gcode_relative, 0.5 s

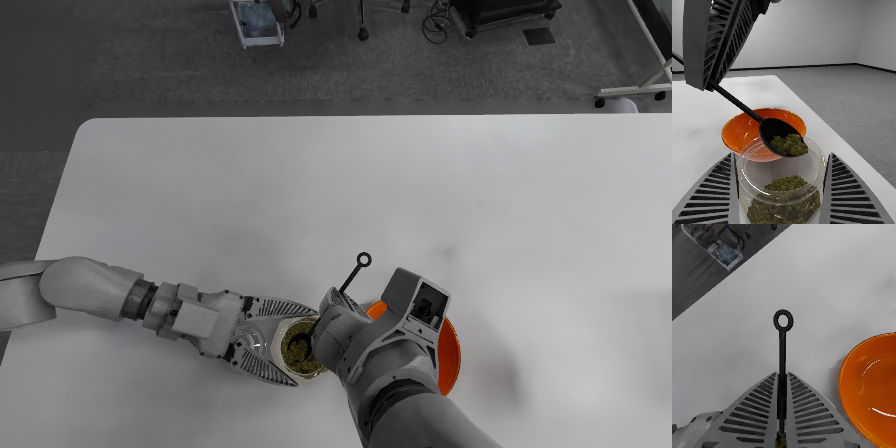R 434 28 221, 13 49 -86, 41 -82 -40, 7. L 345 11 133, 54 -76 -37, -82 -58 0, 104. Camera 396 -17 705, 21 27 -94, 78 -63 0

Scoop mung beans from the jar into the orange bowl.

T1 G91 G1 X8.4 Y-8.6 Z-1.2 A0.0 B0.7 C-1.1 S1.1
T2 G91 G1 X0.0 Y0.0 Z0.0 A0.0 B0.0 C0.0 S99.6
